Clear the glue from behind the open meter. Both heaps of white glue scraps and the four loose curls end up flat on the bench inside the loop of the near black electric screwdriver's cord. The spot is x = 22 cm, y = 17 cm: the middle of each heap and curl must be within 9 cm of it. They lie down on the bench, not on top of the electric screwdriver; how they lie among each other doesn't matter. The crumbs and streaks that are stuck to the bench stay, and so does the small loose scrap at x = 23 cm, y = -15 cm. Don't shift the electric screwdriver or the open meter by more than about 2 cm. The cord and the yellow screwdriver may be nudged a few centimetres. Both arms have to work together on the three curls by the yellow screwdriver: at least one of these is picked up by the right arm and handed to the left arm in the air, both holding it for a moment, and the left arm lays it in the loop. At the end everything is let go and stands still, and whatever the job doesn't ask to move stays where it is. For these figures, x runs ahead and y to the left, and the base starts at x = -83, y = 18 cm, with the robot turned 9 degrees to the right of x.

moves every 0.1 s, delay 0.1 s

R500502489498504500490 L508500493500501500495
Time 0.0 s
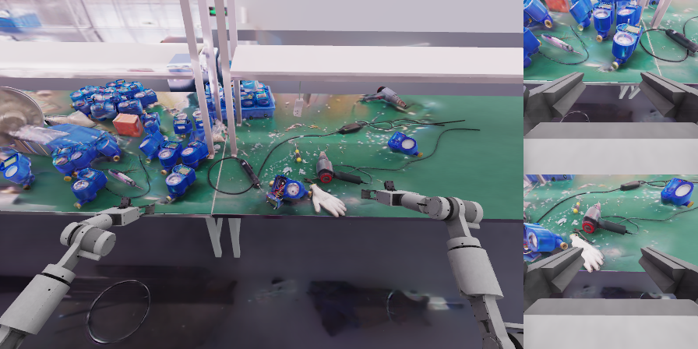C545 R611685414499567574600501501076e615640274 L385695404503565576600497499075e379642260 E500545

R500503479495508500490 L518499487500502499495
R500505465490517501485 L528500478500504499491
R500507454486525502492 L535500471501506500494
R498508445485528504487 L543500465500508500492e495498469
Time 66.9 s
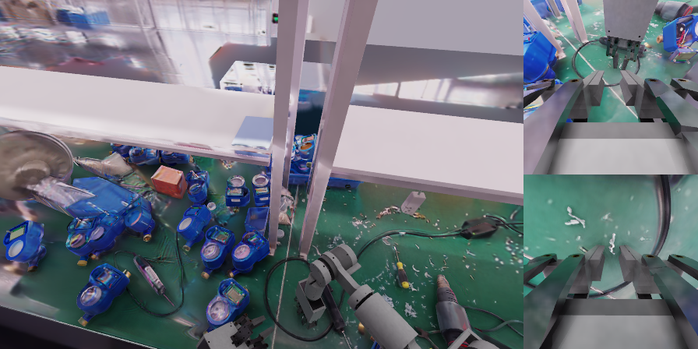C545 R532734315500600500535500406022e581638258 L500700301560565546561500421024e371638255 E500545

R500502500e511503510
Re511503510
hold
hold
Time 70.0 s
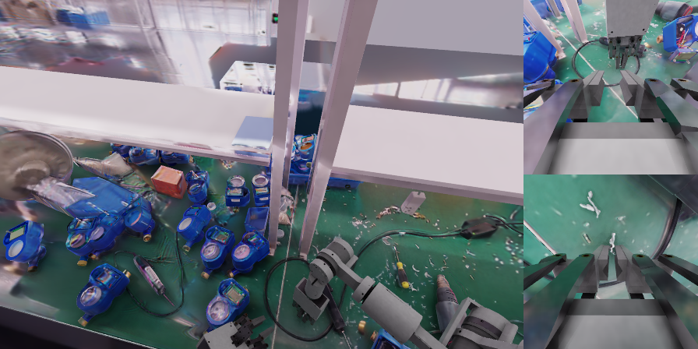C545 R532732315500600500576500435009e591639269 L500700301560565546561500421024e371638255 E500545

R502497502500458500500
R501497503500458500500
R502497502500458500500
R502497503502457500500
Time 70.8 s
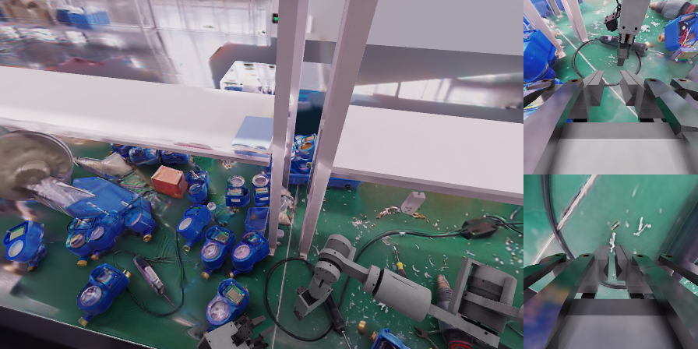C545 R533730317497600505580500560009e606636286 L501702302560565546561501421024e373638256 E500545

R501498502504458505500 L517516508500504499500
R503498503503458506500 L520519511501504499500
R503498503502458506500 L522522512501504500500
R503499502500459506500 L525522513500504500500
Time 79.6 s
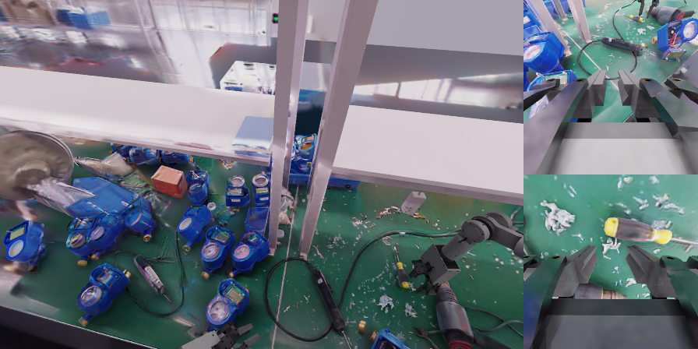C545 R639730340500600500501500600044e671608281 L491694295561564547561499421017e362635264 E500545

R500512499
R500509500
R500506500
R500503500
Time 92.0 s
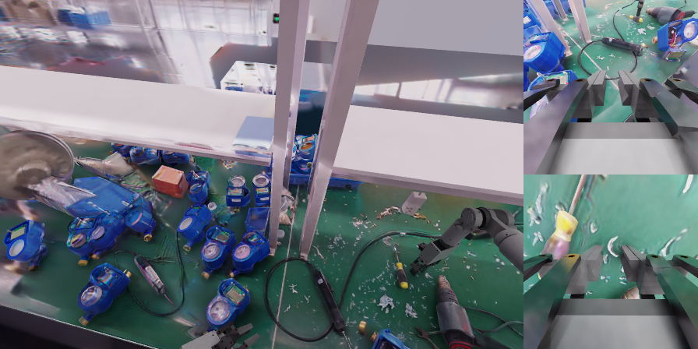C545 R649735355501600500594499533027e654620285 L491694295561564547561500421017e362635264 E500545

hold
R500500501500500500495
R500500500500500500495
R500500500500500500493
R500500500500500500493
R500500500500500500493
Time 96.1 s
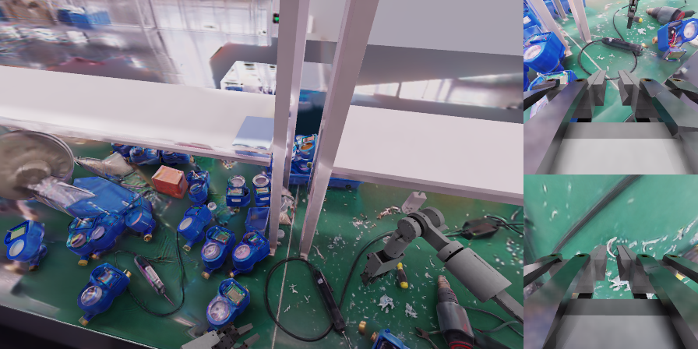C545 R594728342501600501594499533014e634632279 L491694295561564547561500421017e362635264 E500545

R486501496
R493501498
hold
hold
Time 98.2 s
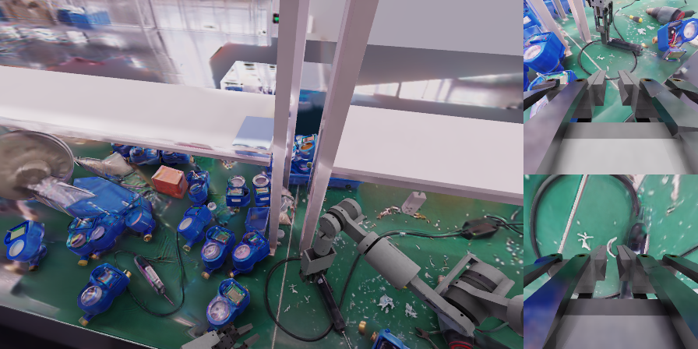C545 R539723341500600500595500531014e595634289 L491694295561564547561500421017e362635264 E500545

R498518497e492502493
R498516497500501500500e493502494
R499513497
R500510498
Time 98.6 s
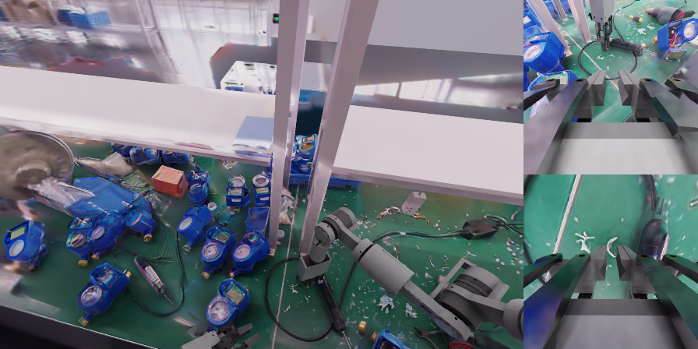C545 R538731340500600501595500531014e592634287 L491694295561564547561500421017e362635264 E500545

R499507499
R500505499
R500503499500500500514
R500502500500500500514
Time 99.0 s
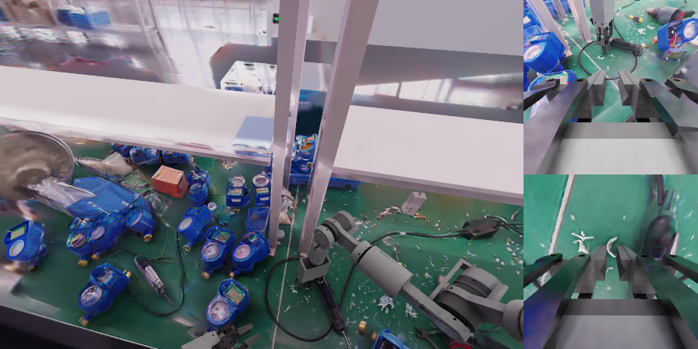C545 R538733340500600501595500530016e592635287 L491694295561564547561500421017e362635264 E500545

R500501500500500500511
hold
hold
hold
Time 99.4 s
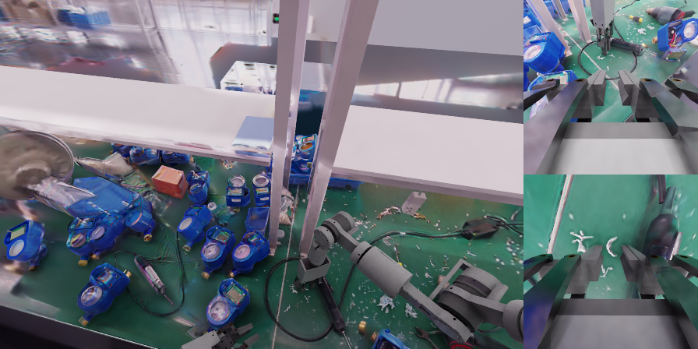C545 R539734340500600501595500530027e592635287 L491694295561564547561500421017e362635264 E500545

R500493500
R501486500
R505475499500501500500
R508466498500503500500
R528474494500505500506
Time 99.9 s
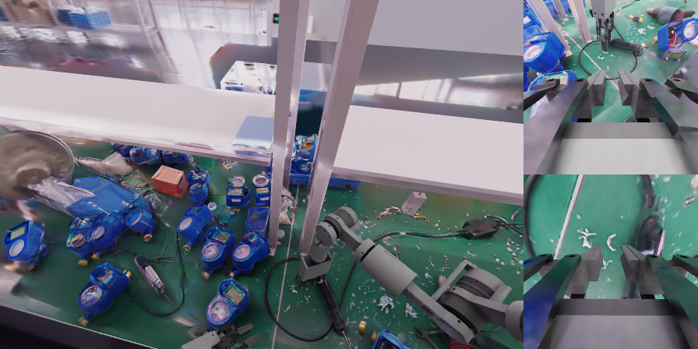C545 R539726339500600501595499530027e595635286 L491694295561564547561500421017e362635264 E500545

R547484489500507500506
R557494486500509499509
R558500485500509500506
R559502485499509500509
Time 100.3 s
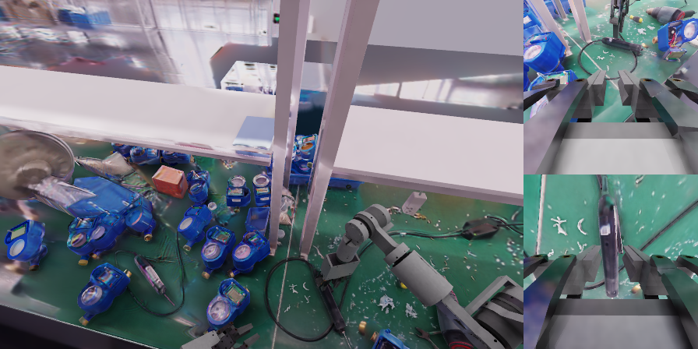C545 R558719335500600501598500519034e609637279 L491694295561564547561500421017e362635264 E500545

R559502485499510500506
R559501486500510500509e536498469
R559501485500510499506e535496468
R558502484500510499509
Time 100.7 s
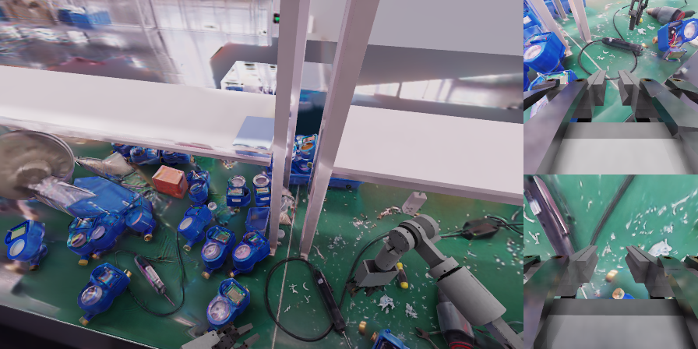C545 R584720328500600500600500504042e626637266 L491694295561564547561500421017e362635264 E500545

R558502485500509500506
R559502485500509500507
R559503485500510500500
R551508487499509500500
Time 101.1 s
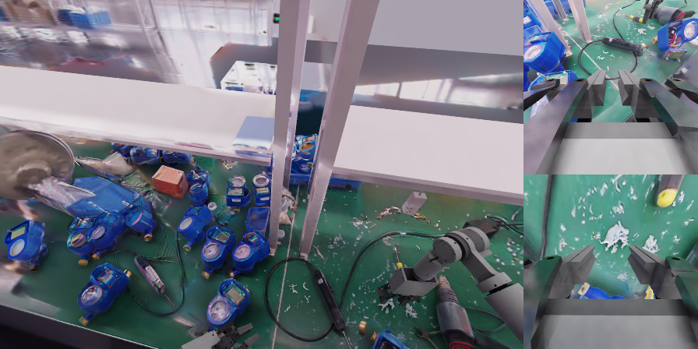C545 R609721322500600501599500489050e641632255 L491694295561564547561500421017e362635264 E500545

R544512488499508500500
R530514492500506500500
R519515495500503500500e500499490
R509514497
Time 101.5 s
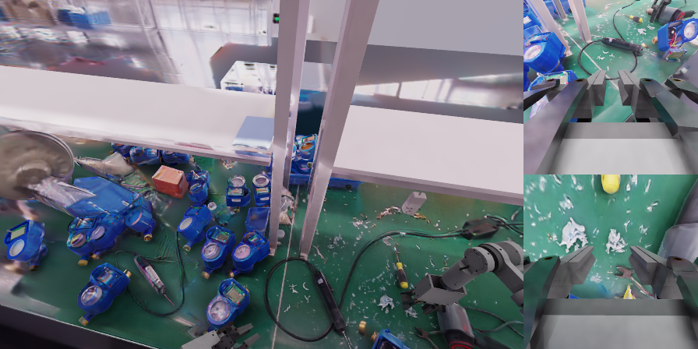C545 R625725318500600500598500479051e649628247 L491694295561564547561500421017e362635264 E500545

R501513498
R499508500
R500502500
hold
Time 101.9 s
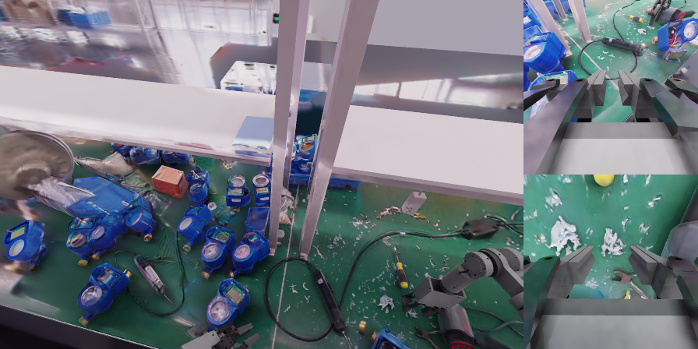C545 R627729318500600500598500478051e647629246 L491694295561564547561500421017e362635264 E500545

hold
R500505500
R500510500500499500500
R500511500
R500510500
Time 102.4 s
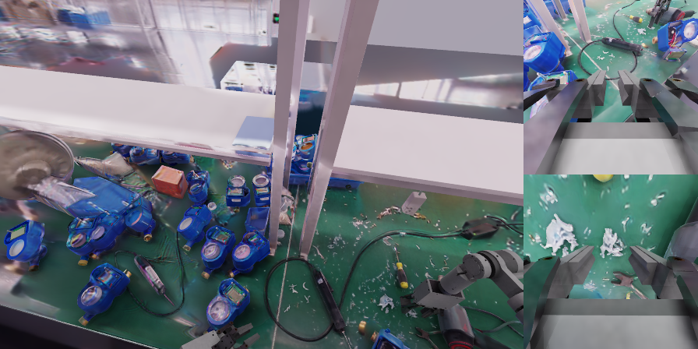C545 R627732318500600500598500479051e647629246 L491694295561564547561500421017e362635264 E500545

R500508500
R500505500
R499503501
R500502500
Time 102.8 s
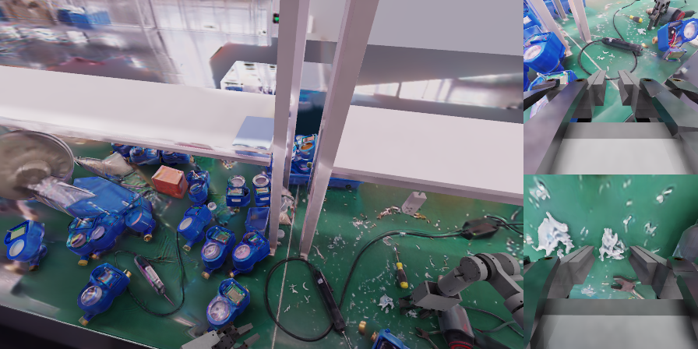C545 R627735318500600500598500479051e646630247 L491694295561564547561500421017e362635264 E500545

hold
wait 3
R500500500500499500495
R500500500500499500495
R500500500500500500495
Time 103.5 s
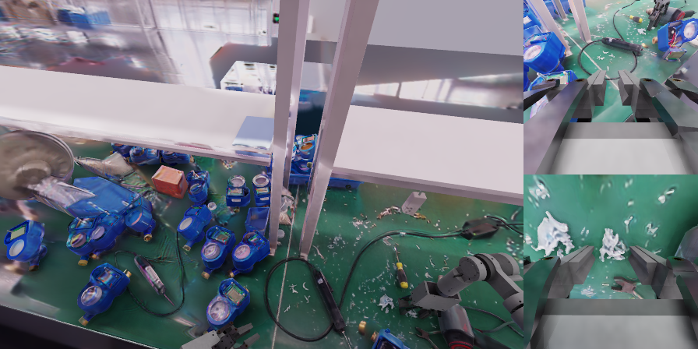C545 R627735318500600500598500480049e646630247 L491694295561564547561500421017e362635264 E500545

R499500500500500500493
R500500500500500500495
R500501500500500500493
R500501500500500500493
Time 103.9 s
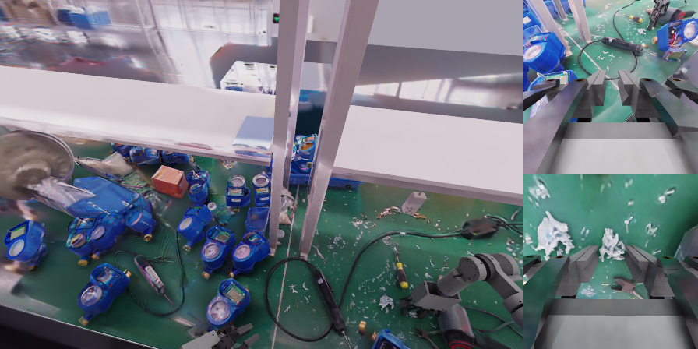C545 R627735318500600500598500480040e646630247 L491694295561564547561500421017e362635264 E500545

R500500501500500500495
R500500500500500500493
R500500500500500500495
R499500500500500500495
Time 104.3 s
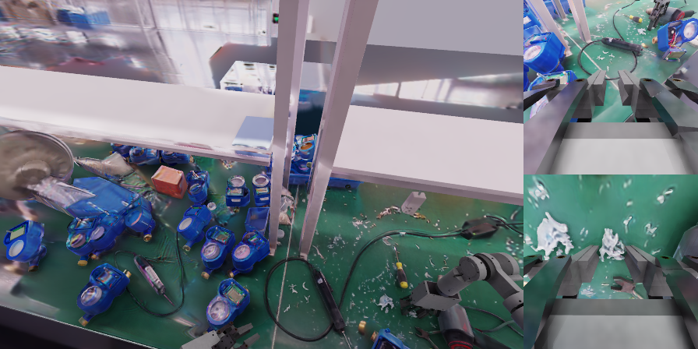C545 R627735318500600500598500479039e646630247 L491694295561564547561500421017e362635264 E500545

R499500500500500500507
hold
hold
hold
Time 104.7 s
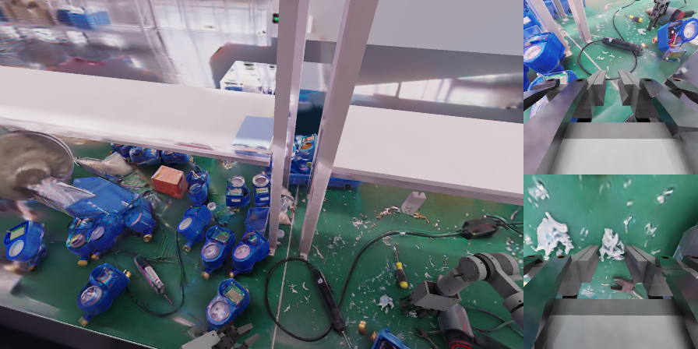C545 R627735318500600500598500480039e646630247 L491694295561564547561500421017e362635264 E500545

R500498500
R500495500
R498492501
R496490502
R490488503
R486487503
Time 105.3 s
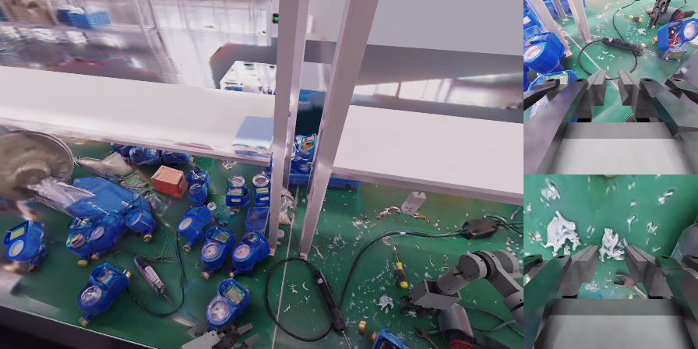C545 R625732318500600500598500480039e645630247 L491694295561564547561500421017e362635264 E500545

R478491505
R471495506
R465498507
R463500508
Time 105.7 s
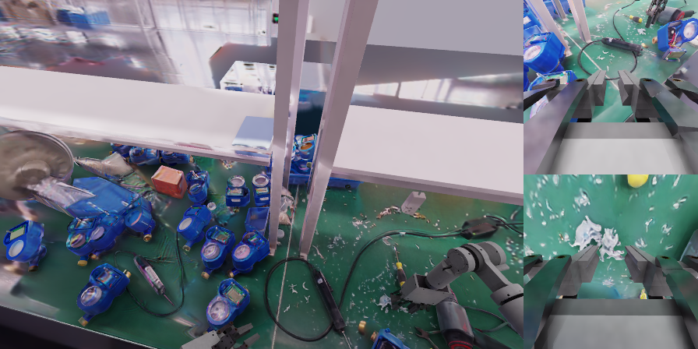C545 R615729320500600500598500480039e641632250 L491694295561564547561500421017e362635264 E500545

R464500508
R466500507
R471500505
R476500504
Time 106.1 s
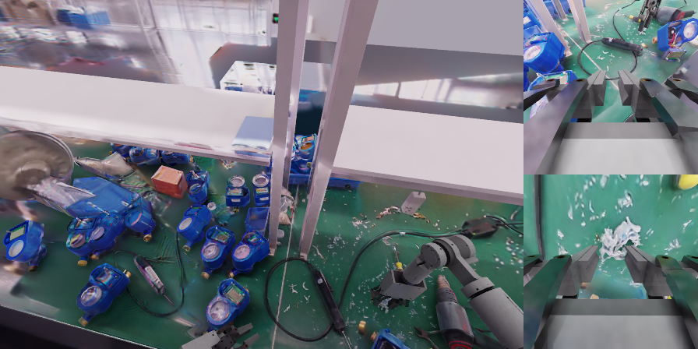C545 R600728323500600500598500480039e632636255 L491694295561564547561500421017e362635264 E500545

R481500504
R485500503
R493500502
hold
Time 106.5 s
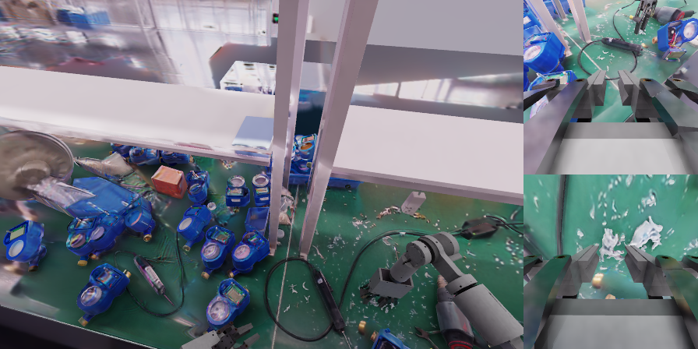C545 R593728325500600500598500480039e626638257 L491694295561564547561500421017e362635264 E500545

hold
hold
R493497500
R487494501
R479492502500501500500
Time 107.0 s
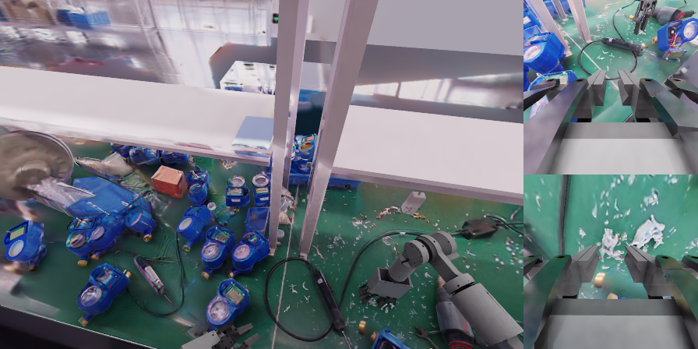C545 R591728325500600500598500480039e625638258 L491694295561564547561500421017e362635264 E500545

R473490503500502500500
R464487504500503500500
R458485504500503500500
R453488505501502500500
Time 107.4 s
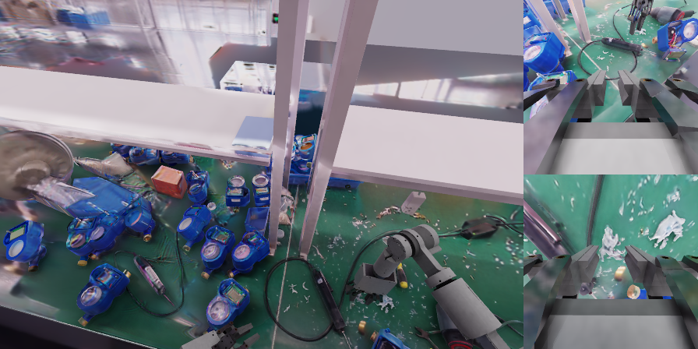C545 R578723326500600500597500476039e616639262 L491694295561564547561500421017e362635264 E500545

R450492506501502500500
R449496505500503500500
R448499505500503500500
R450503505500502500500
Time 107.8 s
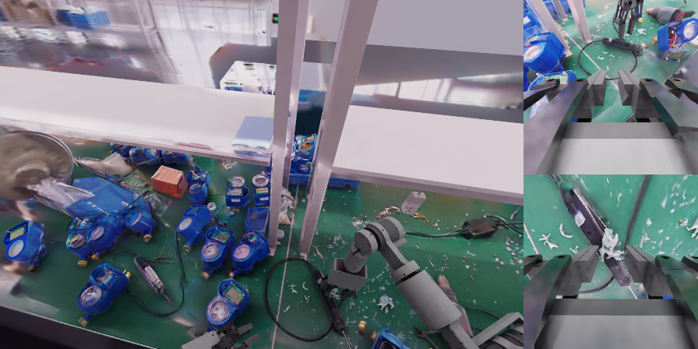C545 R557720328501600500596499471039e600640267 L491694295561564547561500421017e362635264 E500545

R453507505500502500500
R455511505500503501500
R458513505500503501500
R460514504500503500500
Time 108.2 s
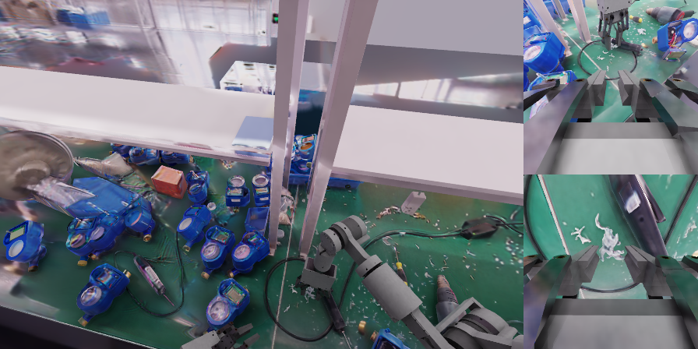C545 R537724330500600500594500467039e585637273 L491694295561564547561500421017e362635264 E500545

R460514504
R467513504500502500500e481490518
R474513503e487491518
R482511503
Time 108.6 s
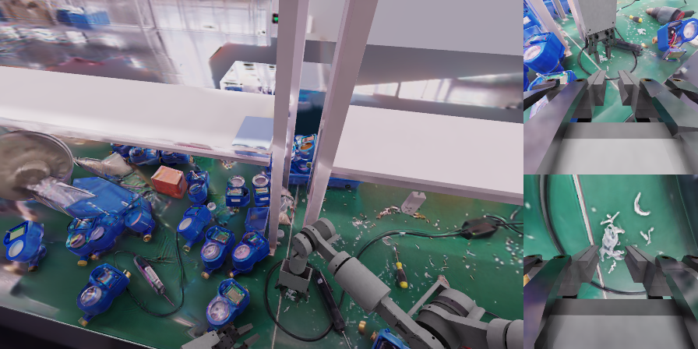C545 R522731331500600500593499463039e574633278 L491694295561564547561500421017e362635264 E500545

R488509502501501500500
R493507501
R497504500
R499503500500500500514e505500509
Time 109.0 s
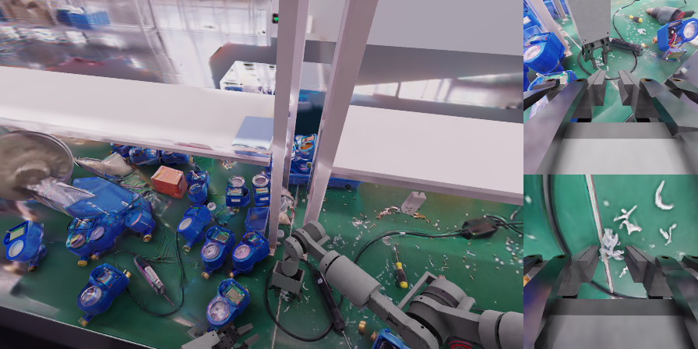C545 R517734332500600500593500462039e571631282 L491694295561564547561500421017e362635264 E500545

R500502501500500500514e507500510
R501501502500500500511
hold
hold
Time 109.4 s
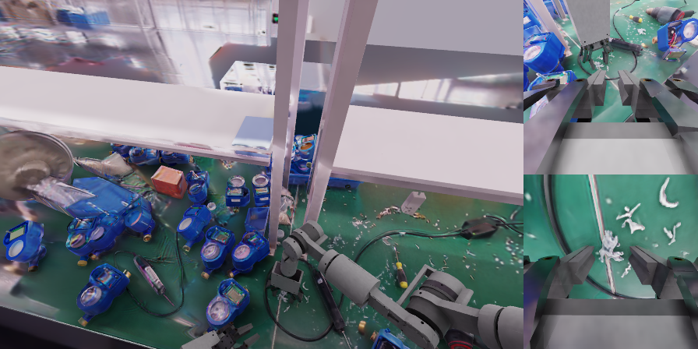C545 R517735332500600500593500462051e572631284 L491694295561564547561500421017e362635264 E500545

hold
R500492500
R501485500
R506475500
R510466499500502500500
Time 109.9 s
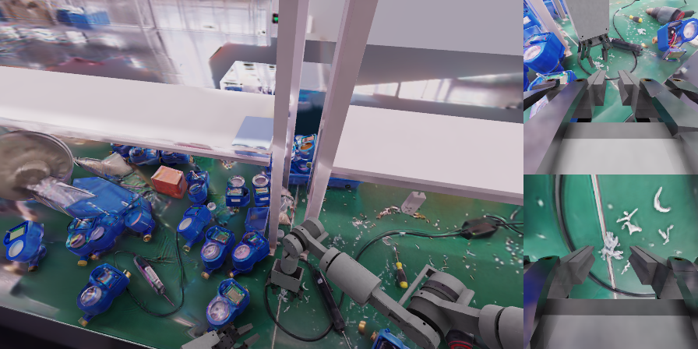C545 R517730333500600501593500462051e574632283 L491694295561564547561500421017e362635264 E500545

R530475498500505500500
R549486497500507500500e544514493
R559495496499509500505e550513490
R561500497500509500505
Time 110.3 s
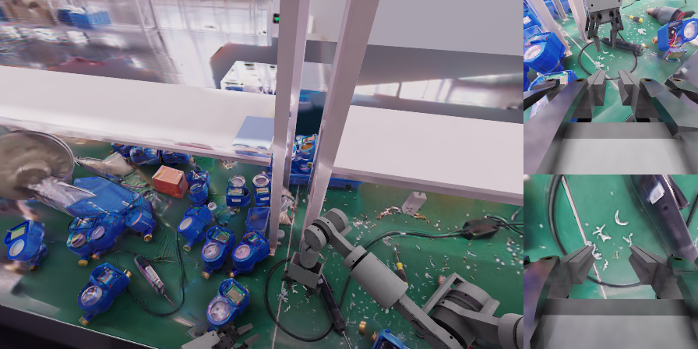C545 R532720332500600501589501454052e587636280 L491694295561564547561500421017e362635264 E500545

R562502496500510499505
R562502495499510499500
R561502496500509500500
R561501496500509500500
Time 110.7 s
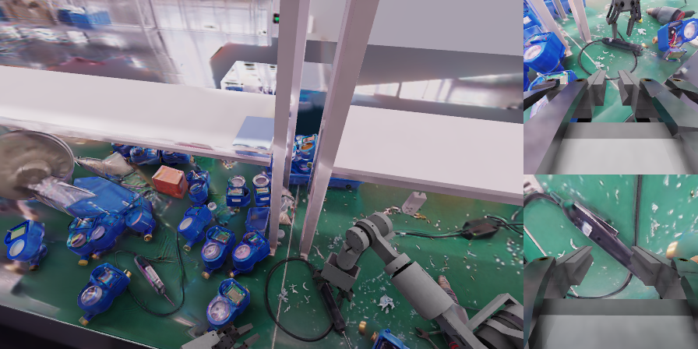C545 R558721330500600501582500442055e605639272 L491694295561564547561500421017e362635264 E500545

R561501496500510500506
R560501496500510500506e532498478
R561503495499509499505e530496478
R560503495500510499500
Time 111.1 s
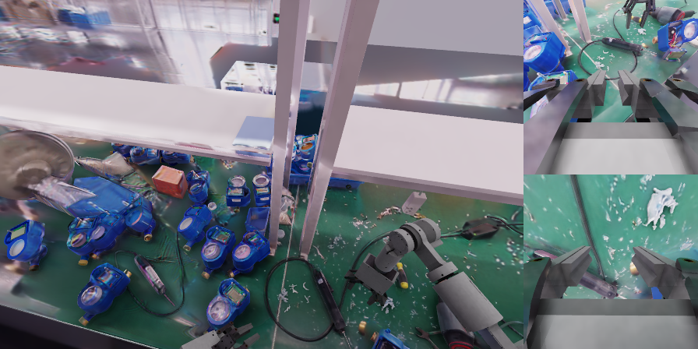C545 R584721328500600500572500431059e621638263 L491694295561564547561500421017e362635264 E500545

R553507497500509500500
R546511497500508500500
R531514497500506500500
R520516498500503500500
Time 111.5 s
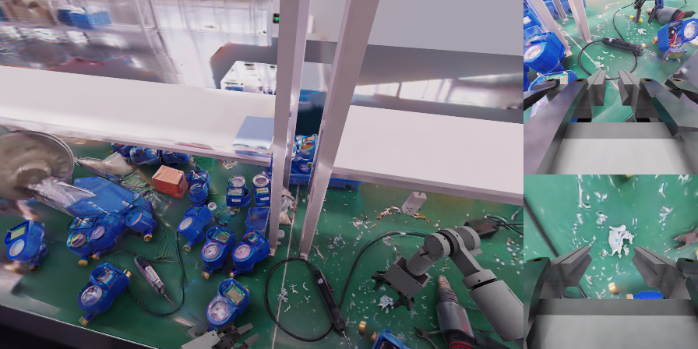C545 R605724327501600501563500422060e632636257 L491694295561564547561500421017e362635264 E500545

R510514500
R502513499
R500507499
hold
